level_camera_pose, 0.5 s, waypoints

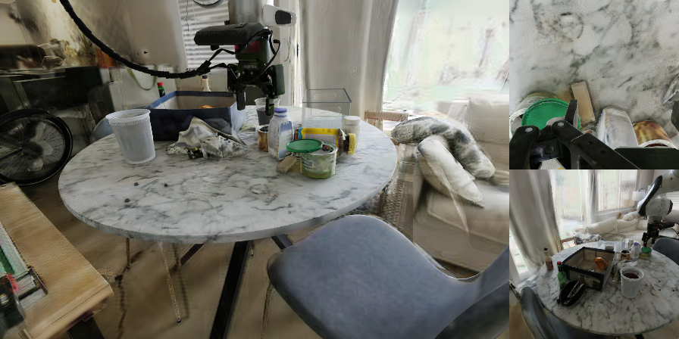R -7 138 577, -1 100 1, -72 -2 69, 89. Camera 289, -2 44 90, 100 5 0
R498535394499600501428498569089

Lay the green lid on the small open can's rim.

R521543386500600500427500569089
